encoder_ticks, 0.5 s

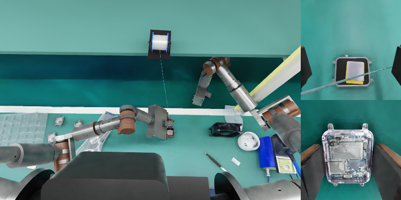R joints -55 67 61 -85 35 108 146, 460 -291 17, -2 -7 -100, -95 32 0, 40. L joints -105 -105 153 -94 -18 70 12, 273 -133 64, -4 -67 -74, -100 4 2, 70. Camera 32 -39 953, 40 1 -92, 2 -100 0
1419,2807,2743,1078,2443,3281,3708,40,858,856,3792,984,1847,2849,2190,70

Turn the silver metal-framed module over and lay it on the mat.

1413,2796,2779,978,2545,3262,3646,29,1113,960,3638,775,1803,2512,2189,70
